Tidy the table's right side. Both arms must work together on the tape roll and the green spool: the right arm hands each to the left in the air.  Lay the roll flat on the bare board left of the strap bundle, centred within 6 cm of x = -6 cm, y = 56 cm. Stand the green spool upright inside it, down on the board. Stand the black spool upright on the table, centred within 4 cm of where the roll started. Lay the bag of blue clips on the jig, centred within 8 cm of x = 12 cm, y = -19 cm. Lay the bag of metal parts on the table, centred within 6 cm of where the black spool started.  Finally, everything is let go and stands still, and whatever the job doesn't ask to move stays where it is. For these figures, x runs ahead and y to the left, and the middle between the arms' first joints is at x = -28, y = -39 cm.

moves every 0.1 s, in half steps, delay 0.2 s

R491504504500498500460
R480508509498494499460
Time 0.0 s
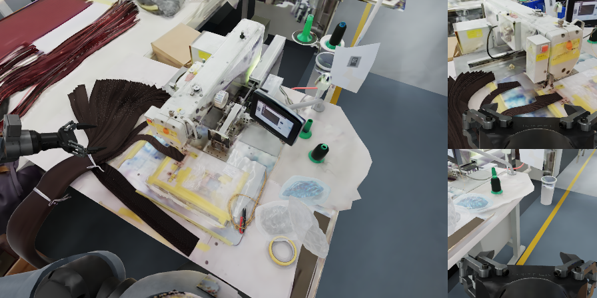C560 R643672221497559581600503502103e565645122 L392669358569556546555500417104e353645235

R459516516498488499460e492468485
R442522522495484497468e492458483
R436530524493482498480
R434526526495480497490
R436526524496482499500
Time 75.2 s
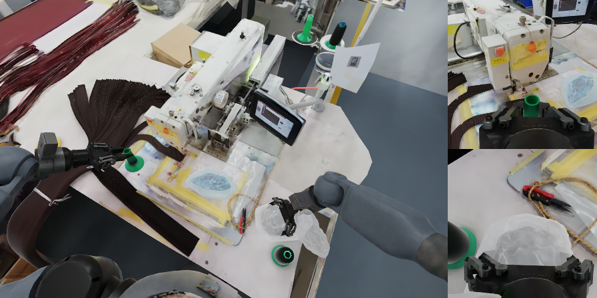C560 R540724296456589487473501596095e600598242 L416674345567559545555500417024e352620221

R514436523502504500490 L431508523498476500490
R517442529502508500490 L431508523498476500490
R528458540502518500490 L435506520498478500490
R535470551502524501490 L431506523498478500490
R538482555502528500490 L433506520498478500490
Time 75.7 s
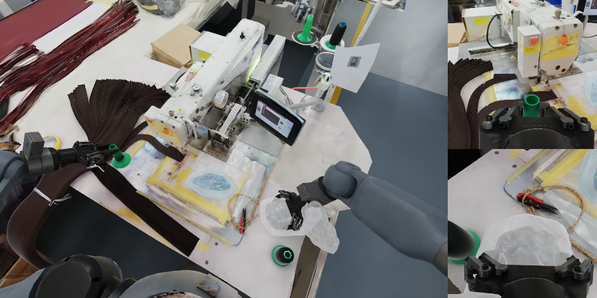C560 R544712300456589489478501597095e600593239 L401675350558560555570498428024e353620218

R538490557502530500490 L431508521498478500490e501486498
R536494555500530502490e509520496 L433508520498478499490e500482500
R538496555500530502490e509522496 L431510521496478501490
R536496555502530500490 L433508520496478501490
R536496557502530500490 L433506522498478500490
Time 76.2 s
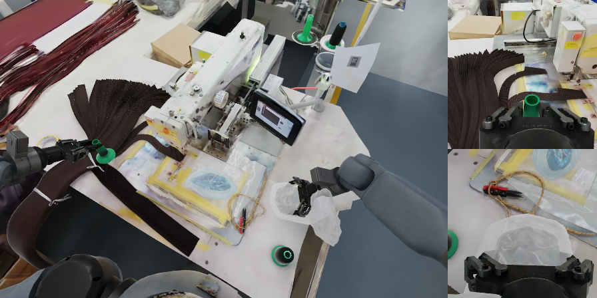C560 R553709313455589501504501600095e602594237 L384676356546561564583497444024e353619217

R536496555500530502490 L433504522498478500490
R536496557500530502490 L435506522498478500490e496484509
R535496557502530500490 L433506522498478500490e497478511
R535494557502530500490 L432510518497480503490
R534494556502528500490 L431508521496478501490
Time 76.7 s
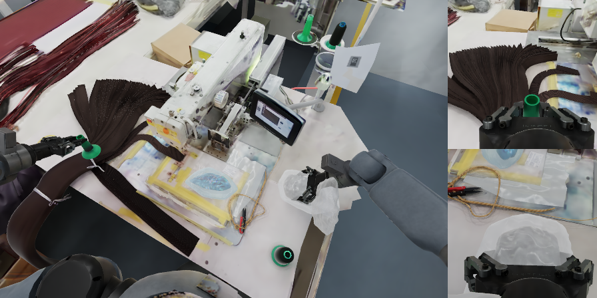C560 R563709327457589514532501595094e602598238 L367678362532563571592497462024e353619218

R536496557502528500490 L433506520498478500490
R534496556502530501490e500522510 L433504522500478500490e496488517
R534496556502530501490e500522510 L433506520498478500490e495482520
R534494556500530502490 L432510518497478503490
R536494557500530500490 L433508520498478500490
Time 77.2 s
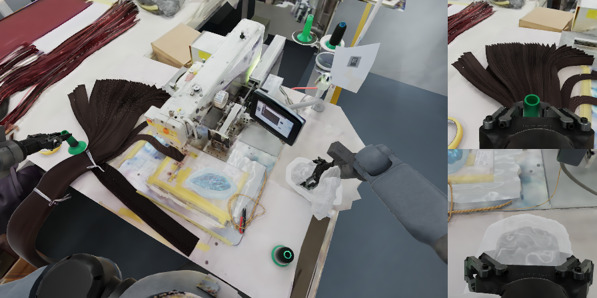C560 R572710340462589525557500582094e602601240 L349679368517564575598497481024e351617222

R535492559502528500490 L433506522498478500490
R536494557502528500490 L431508521496478501490e495488530
R536494557502530501490 L433506520498480500490e495484530
R535494557502530501490 L430506519499478502490
R535494557502530500490 L429508519498478500490
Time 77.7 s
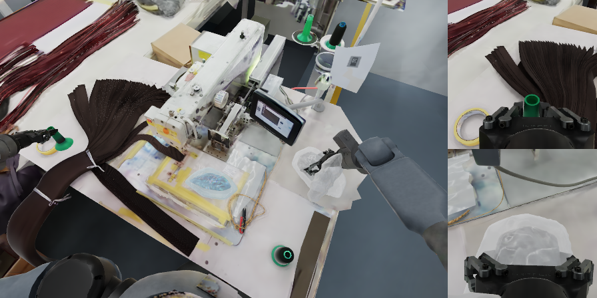C560 R582710354471589534577501564094e600605245 L332681374501566575600497501024e350617229

R535494557502530500490 L435508522498478500490
R535492557502530501490 L430510519496478501490
R536494557502530501490e470506538 L433512520496480499490e496490542
R536500557502528500490e465508543 L430518519496480499490e497488546
R542508554501526496490 L430524517494480501490
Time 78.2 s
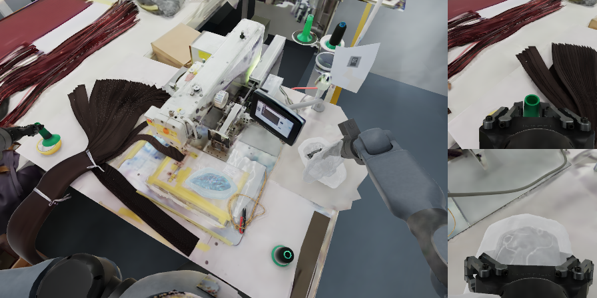C560 R591710367481589541592501539094e596610251 L315683379486568572598498520024e349617238

R533522541502520500490 L441532512494484499490
R517530529502512501490 L457534508494490499490
R511526520502508500490 L464530505496492499490
R506510515e481502517 L480518503498494499490
R500508510e483498516 L484516502498496499490
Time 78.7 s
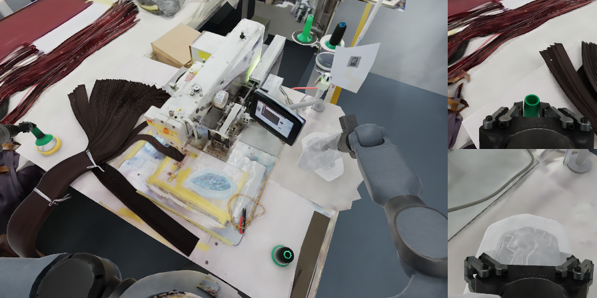C560 R599716376489589544597500523094e589616260 L302689384477571567594499533024e348617249

R504510507 L486518503
R504510507 L486520501496498499490
R499512506 L488514501
R499508506 L492512502
R499506506 L492512500498498499490
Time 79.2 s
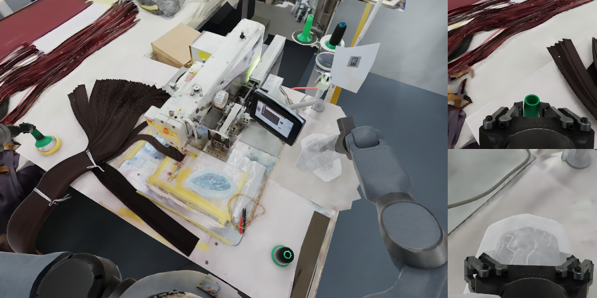C560 R599720377490589544598500521094e586618262 L298693385476573564593499536024e348618253

R499504506 L492512500
R499506506 L492510502
R499506506 L492510500498498500490
R499500506e490496509 L496506501
R499496504e492492508
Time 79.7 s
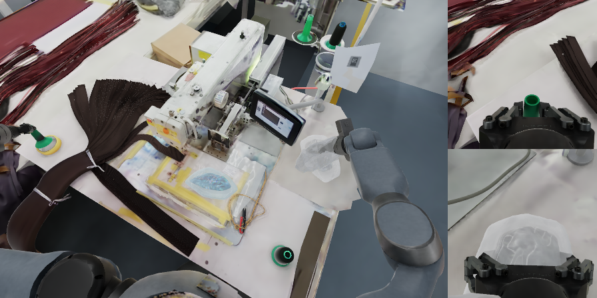C560 R599723378490589544598500521094e585620263 L296696385476574563593499537024e349618256

R499494504
R499494504
R499494506
R498494507
R499494504
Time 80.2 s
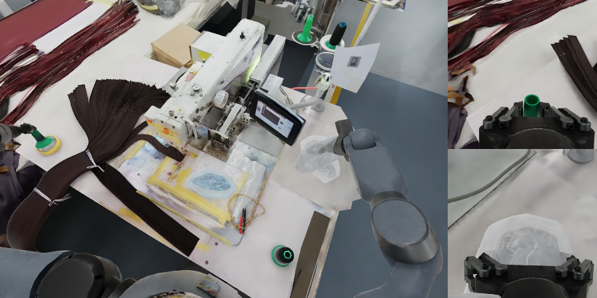C560 R599723378490589544598500521094e584620264 L296696385475574563593500537024e349618257

R499496502
hold
hold
hold
R502498500500500500514 L500504500
R502498500500500500509 L500510500
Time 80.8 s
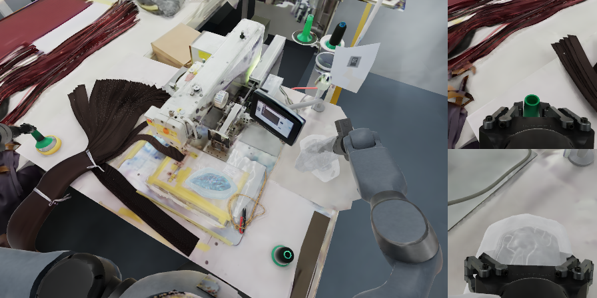C560 R599723378490589545598500522094e584620264 L296696385475574562593500537024e349618257

R500500500500500500508 L500506502
L501506504502500501490
L501508506
L505514503
L505506505
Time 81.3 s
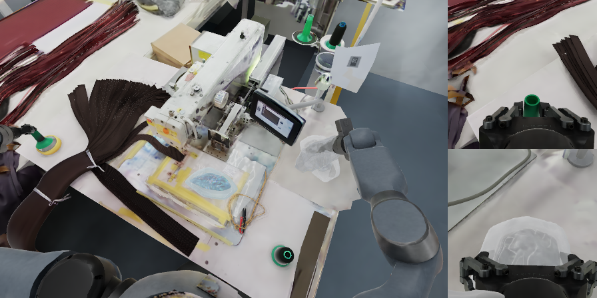C560 R599722378490589545598500522102e584620264 L295698385475573563593500538024e349618257

L502502508
L497502511
L499502513502502501490
Re493494506 L498500509
Re491492506 L500506502507500502490
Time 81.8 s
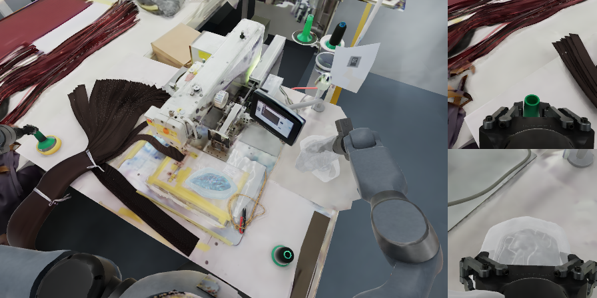C560 R599722378490589545598500522102e584619264 L295700387475573564593500537024e349619258

L502508500514500505490
R497496503 L505510495509500504490
R497498503 L509508496507502502490
L512506499509502504490
R500500500 L510510491511502503490
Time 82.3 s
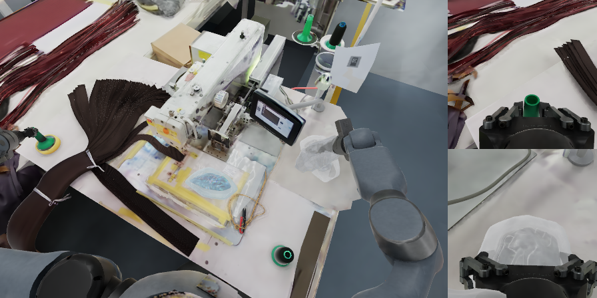C560 R599723378490589545598500522102e584619265 L295701387472567569593500538024e349619255

L511506495507502502490
L511508495507502502490
L512506499511502503490
R498500499 L508512492509500504490
L507506496
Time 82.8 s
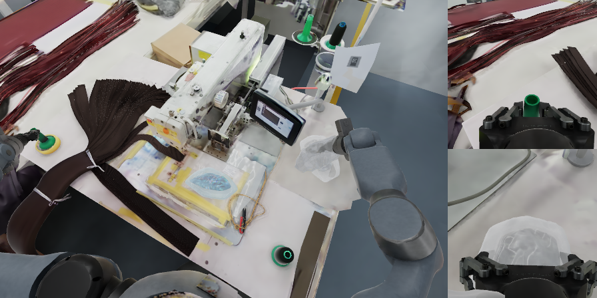C560 R599723378490589545598500522102e583618265 L295702385470559575593500537024e348620252

L512506497504502501490
L507506496509502502490
L508512492509502504490
L510508498
L509504502
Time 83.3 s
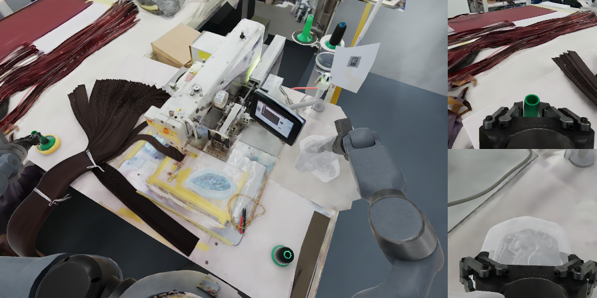C560 R599722378490589545598500522102e583618265 L296704384468554578593500538024e348621249

L505498503
L505498503
L505500503
L505500503
L505500503
L504500501
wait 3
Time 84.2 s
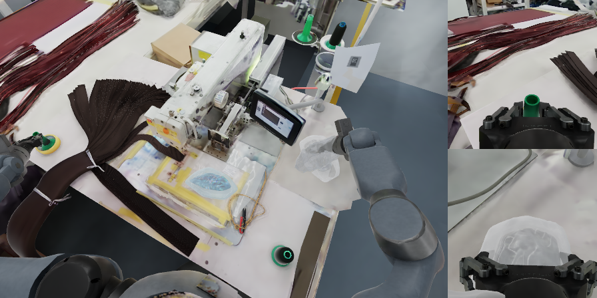C560 R599723378490589545598500522102e584618265 L297704384468553579593500537024e348622249

hold
R500486500 L500498500500500500537
R500470500 L500498498500500500537
R500446500 L500498498500500500531
R498432500 L499500496500500500512
R497440503
R496440499 L503494495
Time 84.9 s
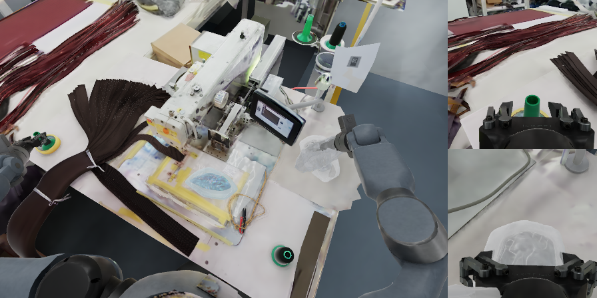C560 R599715378490589545598500522102e585613263 L297704384468552579593500537059e348622248

R495436495 L504490491
R498438499 L503490489
R497440497 L506482484
R496436491e493448489 L511474477
R498440492e490450492 L509476479
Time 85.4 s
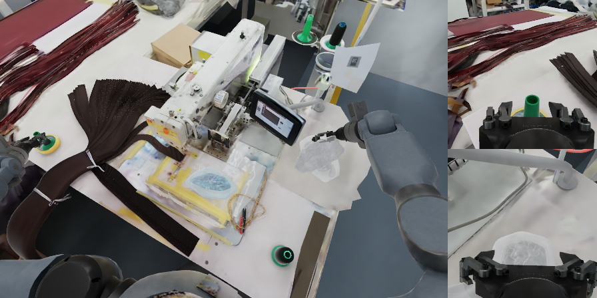C560 R599698377490589545598500522102e586601260 L298701381468552579593500537060e348620244

R502442491 L513476478
R497440488 L515472476
R502442491 L511476479
R504440491 L512476481e504506464
R501444487e484456492 L513474478e505508462
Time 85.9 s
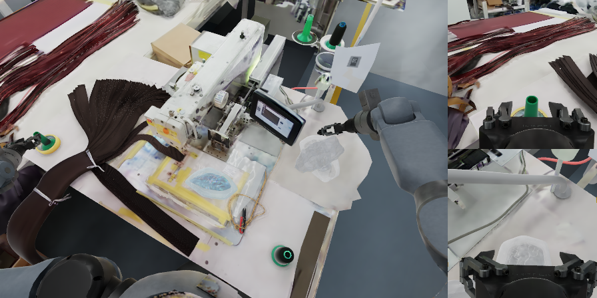C560 R599683375490589545598500522102e585591257 L300695376468552579593500537060e349618237

R502442491e480456495 L509474479
R503468495 L508484492
R499478494 L506488492
R498478492 L503488489
R499470496e480476503 L503488489e504510481
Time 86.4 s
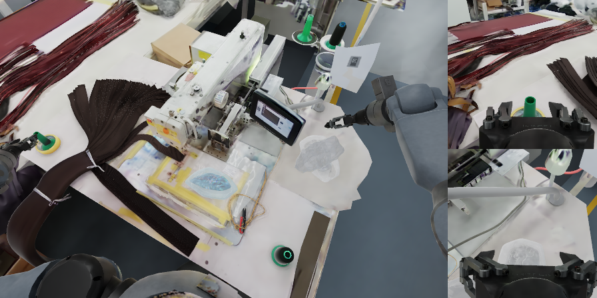C560 R600671373490589545598500522102e582582254 L302690371469552579593500537060e350619229

R501478496e479478505 L504492491e503512485
R501484498 L505490495
R500486498 L503492495
R498488499 L503494495
R500488498 L501496494
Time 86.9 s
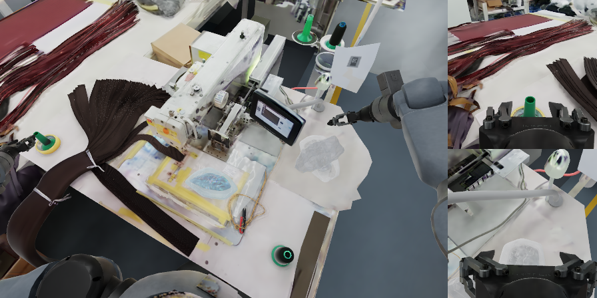C560 R600666372490589545598500522102e580578254 L303688369469552579593500537060e350619226

R500488498e481486507 L501494496
R500490498e479486507 L501494496
R502492500 L501496496
Le501510496
Le501510498
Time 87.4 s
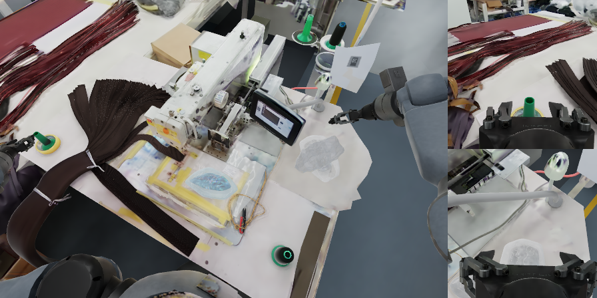C560 R600663372490589545598500522102e578576254 L303686368469552579593500537060e351619225

hold
hold
hold
hold
hold
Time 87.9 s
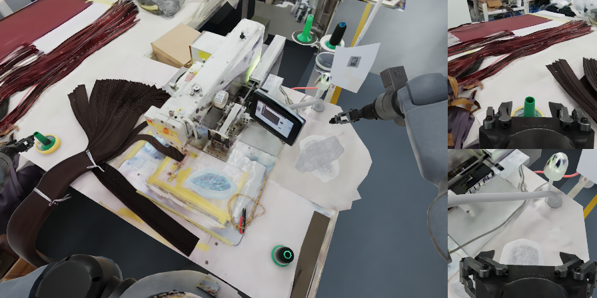C560 R600663372490589545598500522102e577576254 L303686368469552579593500537060e351620224

hold
hold
hold
hold
hold
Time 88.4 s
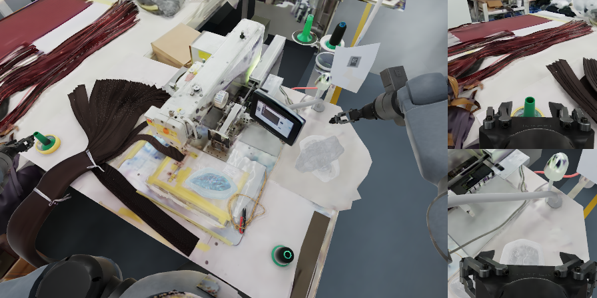C560 R600663372490589545598500522102e577576255 L303686368468552579593500537060e351620224

hold
hold
hold
hold
hold
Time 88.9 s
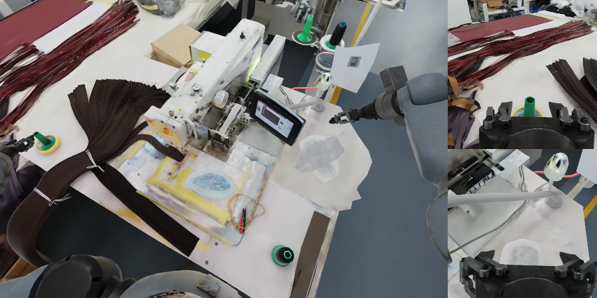C560 R600663372490589545598500522102e577576255 L303686368468552579593500537060e351620224

done
